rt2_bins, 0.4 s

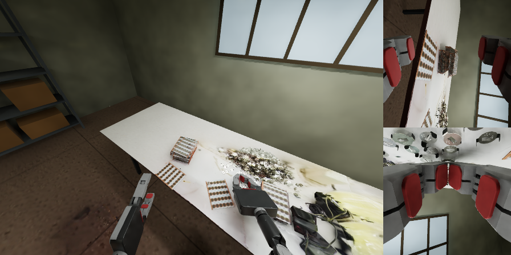R 507 -282 20, 88 -6 -47, 8 100 3, 10. L 411 207 95, 97 -4 -25, 25 -3 97, 106. Base. Camera 77 -1 713, 79 0 -61, 0 -100 0

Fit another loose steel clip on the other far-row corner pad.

0 133 142 128 129 128 156 230 128 128 128 128 128 128 0 128 128 128
